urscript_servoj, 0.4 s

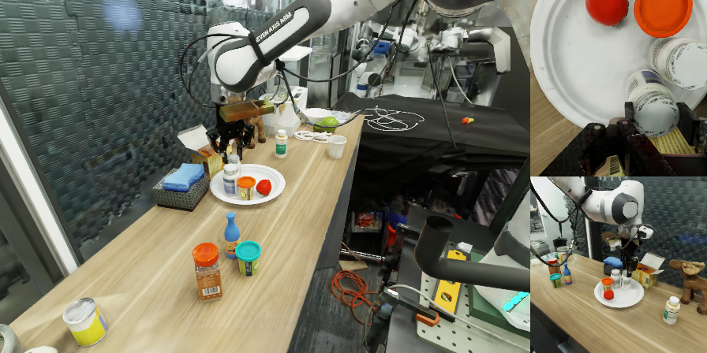R joints -8 37 10 -89 -6 124 30, 697 -1 85, -2 2 -100, 45 89 1, 39. Camera 246 588 470, 43 -74 -52, -86 -50 0
servoj([-0.1445, 0.6401, 0.1666, -1.5607, -0.1029, 2.1716, 0.5177])
rq_move(134)

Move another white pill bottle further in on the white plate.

servoj([-0.1393, 0.6298, 0.1600, -1.5860, -0.1291, 2.1979, 0.5440])
rq_move(254)
